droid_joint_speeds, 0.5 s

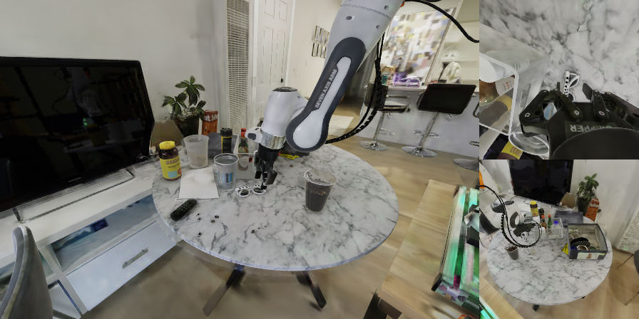R joints 17 36 0 -123 -13 172 -36, 561 194 47, 18 3 -98, -90 41 -15, 58. Camera 158 645 442, 68 -58 -45, -65 -76 0

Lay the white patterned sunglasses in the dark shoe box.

[0.04, 0.06, -0.02, 0.04, 0.00, 0.02, 0.05, 0.34]
